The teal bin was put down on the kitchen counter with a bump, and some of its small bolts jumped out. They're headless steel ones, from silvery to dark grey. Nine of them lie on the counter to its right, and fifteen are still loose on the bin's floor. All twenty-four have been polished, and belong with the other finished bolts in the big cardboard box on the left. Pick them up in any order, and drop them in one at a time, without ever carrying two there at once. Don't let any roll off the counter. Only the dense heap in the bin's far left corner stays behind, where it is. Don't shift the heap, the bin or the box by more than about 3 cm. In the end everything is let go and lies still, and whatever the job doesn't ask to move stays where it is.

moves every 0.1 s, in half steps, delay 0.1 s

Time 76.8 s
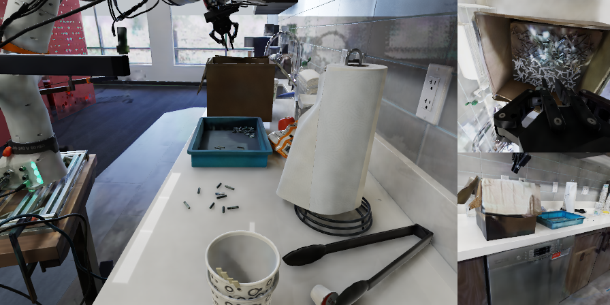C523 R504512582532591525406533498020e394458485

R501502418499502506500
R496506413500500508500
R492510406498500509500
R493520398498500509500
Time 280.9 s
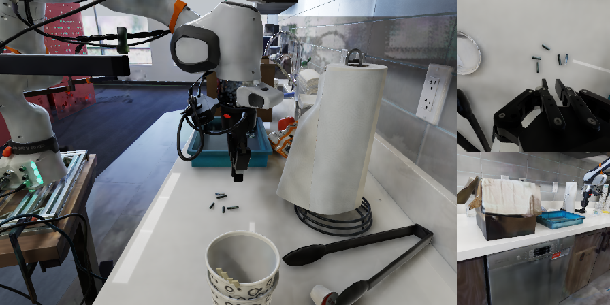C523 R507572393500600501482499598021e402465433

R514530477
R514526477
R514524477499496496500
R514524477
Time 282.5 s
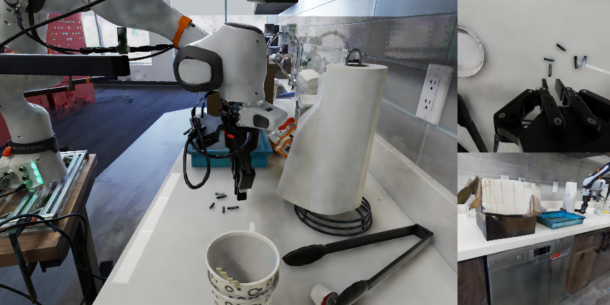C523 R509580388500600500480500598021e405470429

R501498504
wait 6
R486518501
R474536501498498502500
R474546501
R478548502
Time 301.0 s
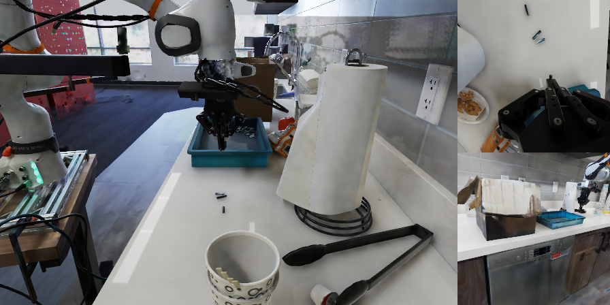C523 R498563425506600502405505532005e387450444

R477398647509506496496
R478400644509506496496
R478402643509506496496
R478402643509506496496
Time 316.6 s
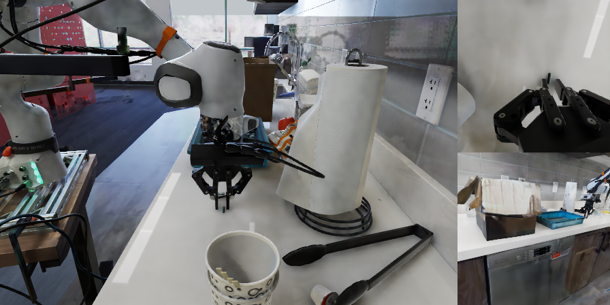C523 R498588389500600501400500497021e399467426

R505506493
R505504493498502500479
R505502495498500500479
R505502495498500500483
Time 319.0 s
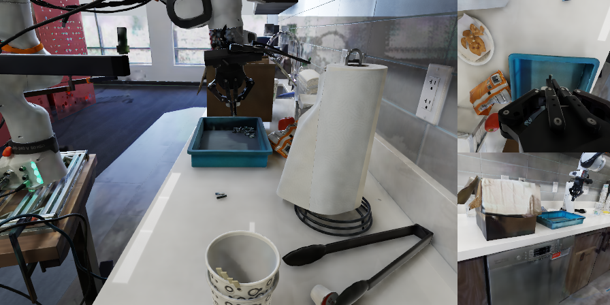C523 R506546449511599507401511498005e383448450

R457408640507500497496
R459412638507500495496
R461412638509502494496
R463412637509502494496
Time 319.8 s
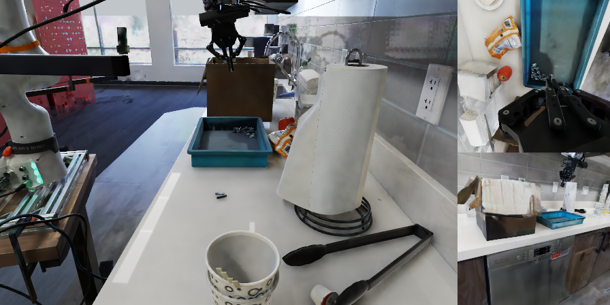C523 R504521491522597515402522500005e373443462

R477410637509500496496
R477422624509498496496
R478436608508498499496
R479450592506498499496
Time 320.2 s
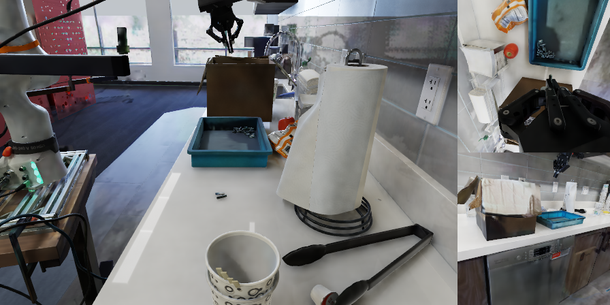C523 R504509512527594520404527501005e371443465

R482464587504500499496
R486474590504498499496
R489482594504498499496
R494490597504498497496
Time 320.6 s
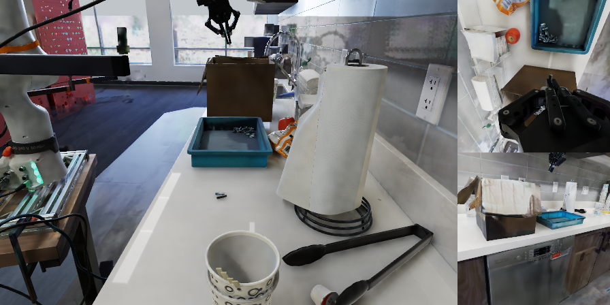C523 R502503525529593522404529502005e372443466

R500494600
R502496599503498495496
R505498601505498495496
R505498603507498495496
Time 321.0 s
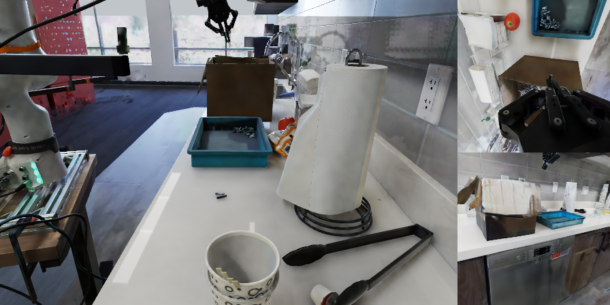C523 R501502539531592523405531502005e375444468

R505496601506498497496
R505496601506498497496
R505494603506498497496
R505494601506498497496
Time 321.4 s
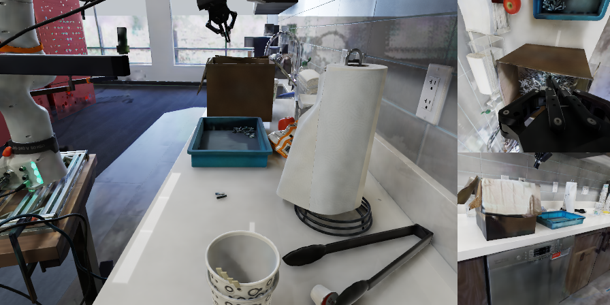C523 R502502554533591525406534503005e381447469

R505494603506498497496
R506494597506498497496
R506494588
R507492572
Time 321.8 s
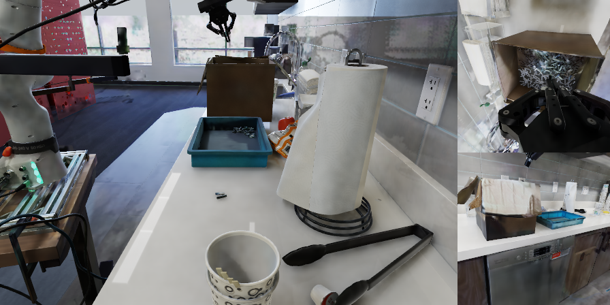C523 R502503568535590527407535503005e387450473

R506492556502500498496
R506492542
R504492532
R502492524
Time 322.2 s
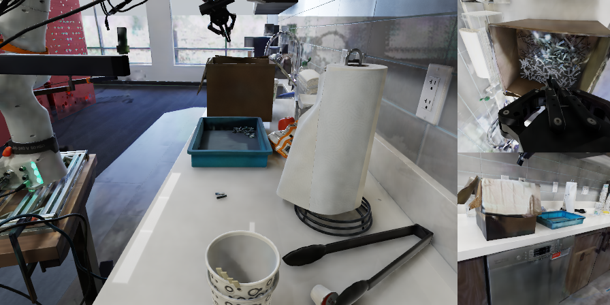C523 R502503578536588529407537504005e392454476

R501492518498500500496
R498492513
R498492511
R498492511
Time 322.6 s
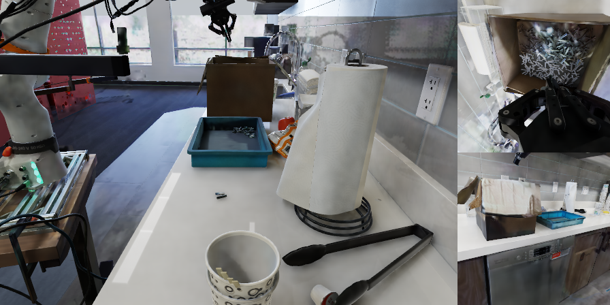C523 R503503582537588530408538504005e394456478

R497492507
R496494501
R495494495
R496494491
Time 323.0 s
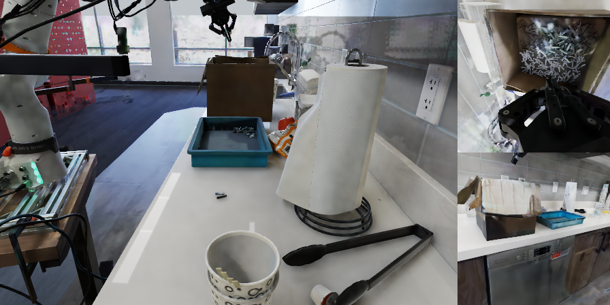C523 R503503585537588531408538504005e395457479

R496494489
R494492489
R494494491
R495494495
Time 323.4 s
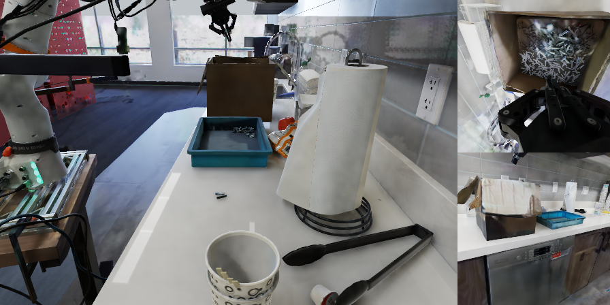C523 R503502584537588529407537504005e395457479

R497498496
hold
hold
hold
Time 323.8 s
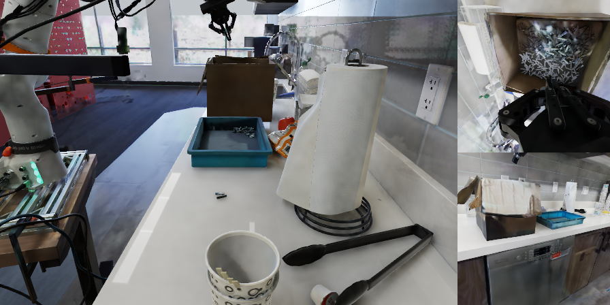C523 R503502584536589529407537504005e395457480

R500494498502500500540
R500488498502500500540
R500488498502500500537
R498490498502500500528
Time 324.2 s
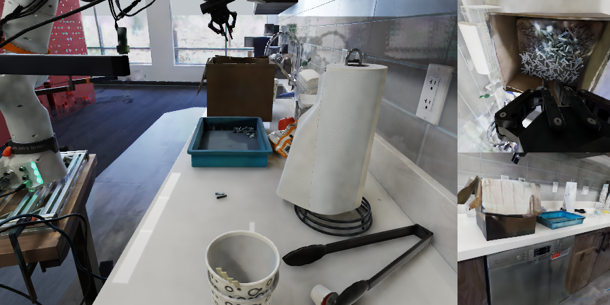C523 R503501584537588529407537504022e395457480

R496494499500500500518
R496496499500498500509
R496496499
R496496499
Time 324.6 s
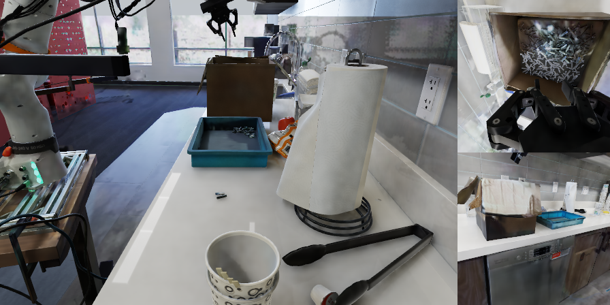C523 R503501584537588529407537504045e395457480

R496498499
R496498499
R496498499
R496498499
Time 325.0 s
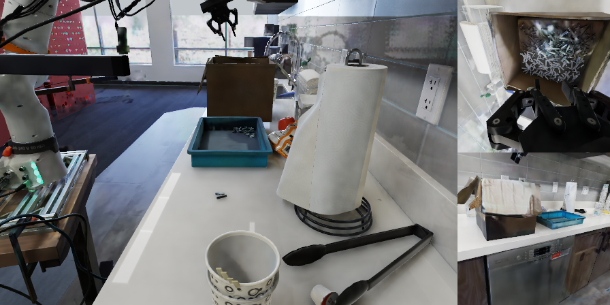C523 R503500584537588529407537504045e395457480

R496500499
R496500499
R496502499
R498502498
R504508487e499498496
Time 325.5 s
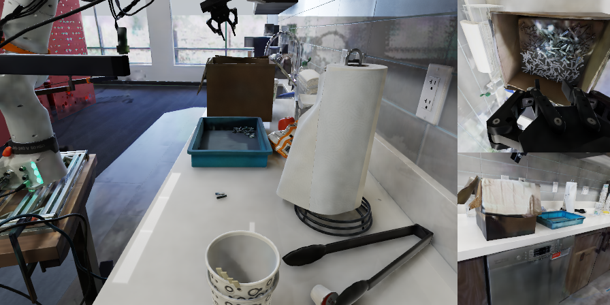C523 R503500584537588529407538503045e395457480

R523526459494500501500e504498489
R549552414488498502500e508500478
R577584359482498503500e514500465
R598614305476496504500e517500452
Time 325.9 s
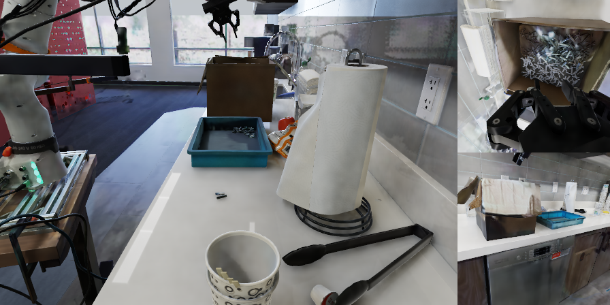C523 R506503578536589527407537501045e396457478

R606638254473494507500e520500441
R575606315481496506500e512500455
R567614292481494506500e511500451
R557626261481492508500e508500444
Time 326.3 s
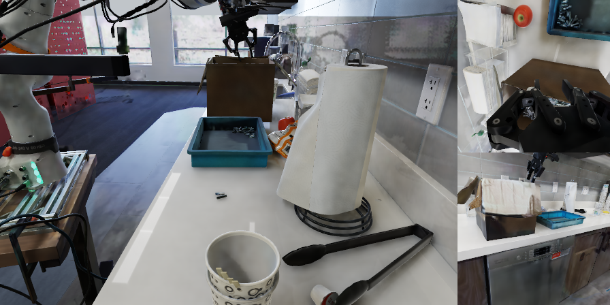C523 R521521544531594515405531495045e399457470

R539600318487492505500e504498458
R533618266485494509500e502498447
R512628227484492511500e498498437
R504598294489494508500e497496452
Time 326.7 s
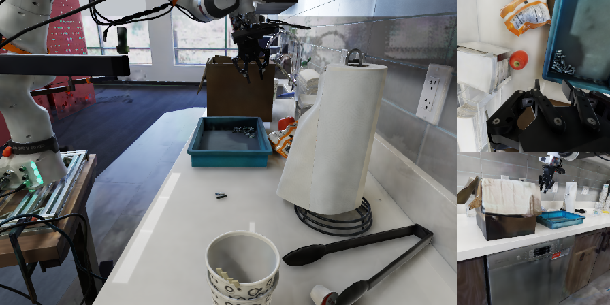C523 R527538509523597506403524490045e400458462

R485610257490494510500e493496442
R457616237490492514500e489496439
R462588308494492509500e490494457
R441596283496494511500e485494450
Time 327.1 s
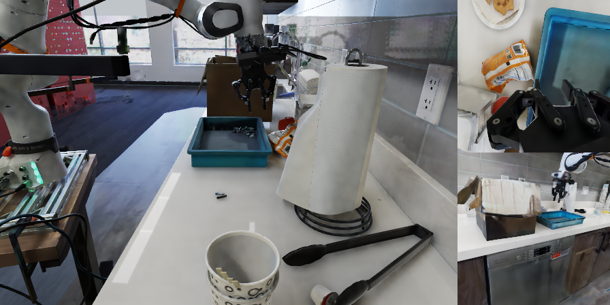C523 R524555468514599501402514486045e400458453

R420596281496494511500e480494449
R396602269498494513500e478494445
R385598275500496512500e474492446
R387582312502496510500e475492454
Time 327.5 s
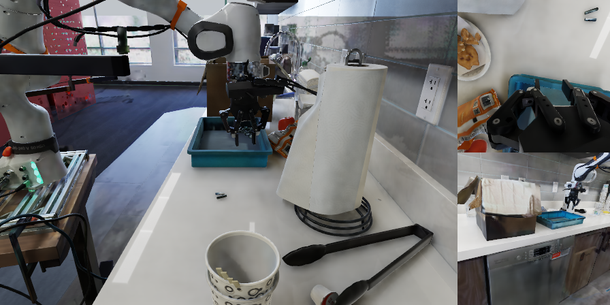C523 R511570432504600499401504484045e399458444

R407560365501496506500e478492468
R441536424e483492483
R473516475499496496500e487492498
R497504505499496494500
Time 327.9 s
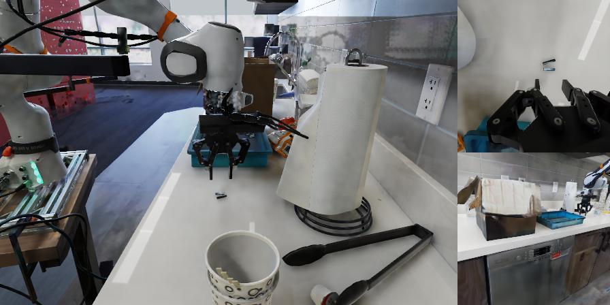C523 R496580408497600501401497485045e396458437

R507498515499496494500
R511498514497496494500
R511500514497496494500
R510502512497496494500
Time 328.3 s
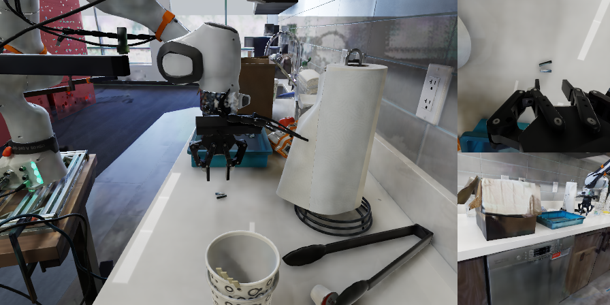C523 R495579407498600501401498484045e396458437

R508502511497496494500
R505502505
hold
R499498496
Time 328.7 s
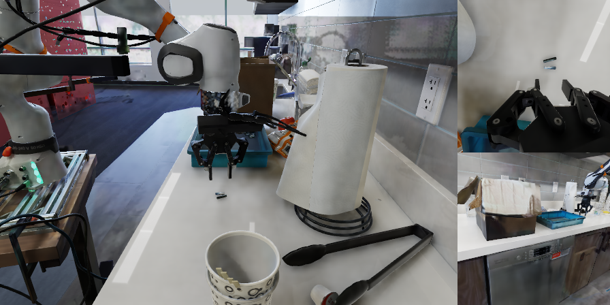C523 R496580410500600501402500482045e395457438

R499498494
R499500494
hold
hold
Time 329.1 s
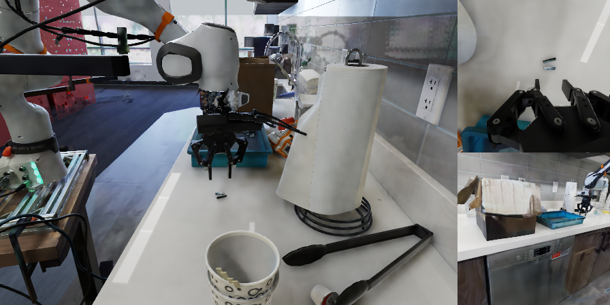C523 R496580409500600500402500482045e395457438

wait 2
R502514491
R501524484500502500500
R502530477
R504536477
R507534480
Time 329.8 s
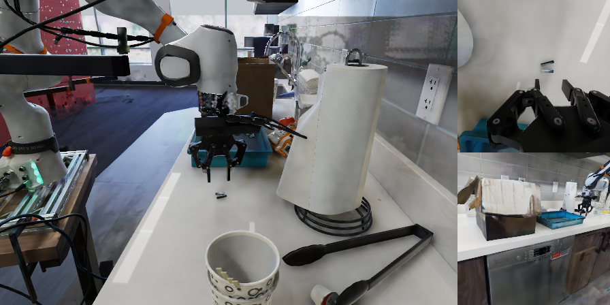C523 R495581407500600500401500483045e395457438

R510534488
R511532492
R511532494
R511530494
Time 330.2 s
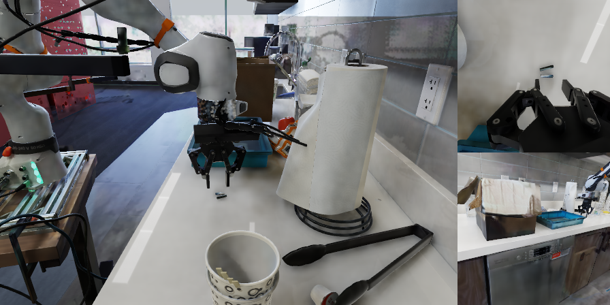C523 R495584406500600500401500483045e397459437

R511530494
R509524494
R509520494
R509516494
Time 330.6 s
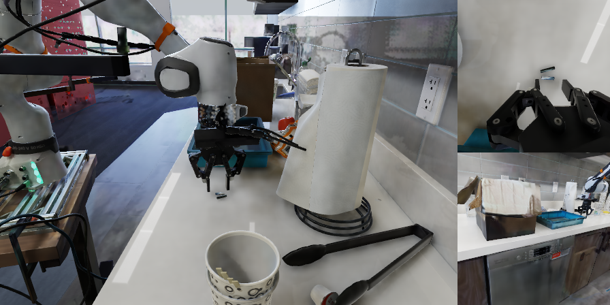C523 R495586406500600500401500483045e397460436

R509512494
R509512494
R509512494
R509508494
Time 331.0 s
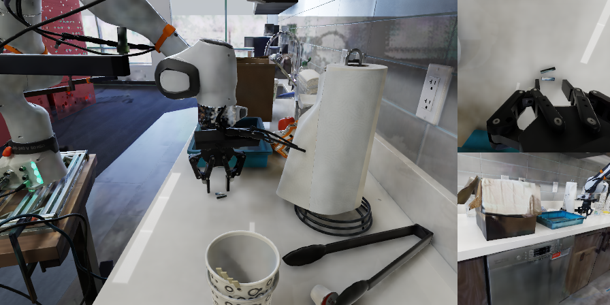C523 R495587406500600500402500483045e398460436

R509504496
R509500496
R506498497
hold
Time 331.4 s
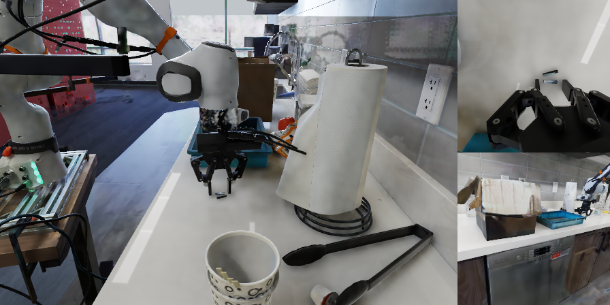C523 R496588405501600500402500483045e399461435

hold
R497498505
R497498507
R497498505
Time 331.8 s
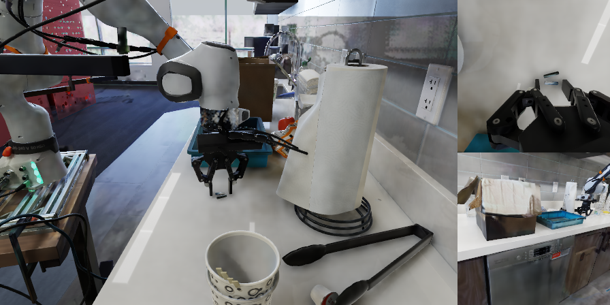C523 R497588405501600500401501483045e399461435

R496498503
R494500501
R494500501
R494500501
R496500503
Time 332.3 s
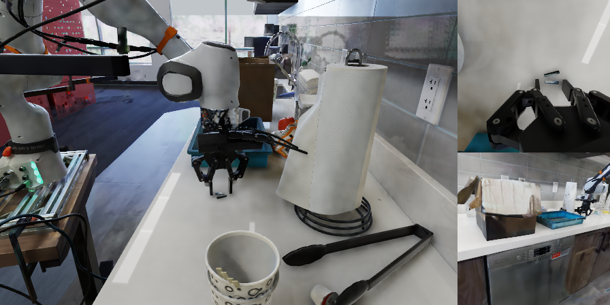C523 R497588405501600500401501483045e399461435

R496498503
hold
hold
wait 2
R498498500500500500460
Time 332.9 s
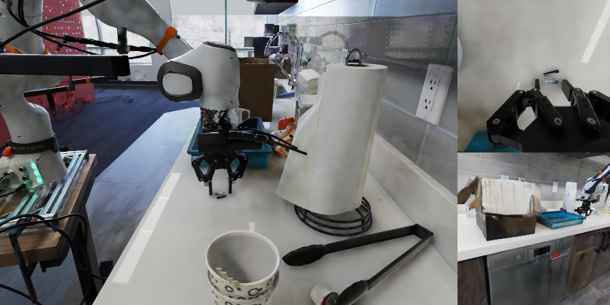C523 R497588405500600500401500483045e399461435

R498498500500500500460
R498498500500500500460
R500500500500500500469
R500482500500500500477
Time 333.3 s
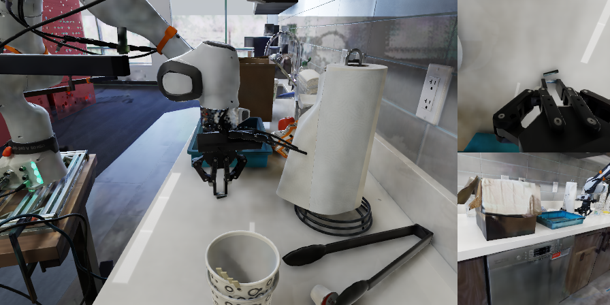C523 R496588405500600500401500483023e399461435

R500464500500500500477
R499430514500500500477
R499400529
R499414527
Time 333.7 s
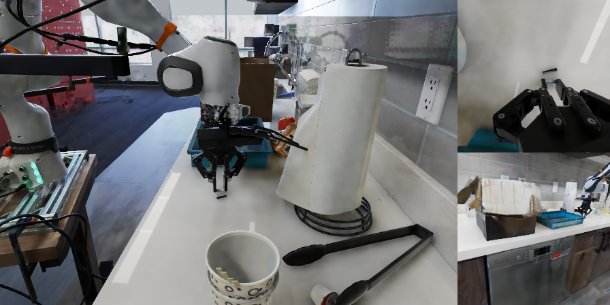C523 R496584406500600500401500483023e398460436

R498440521
R496472513
R495496507
R495504507
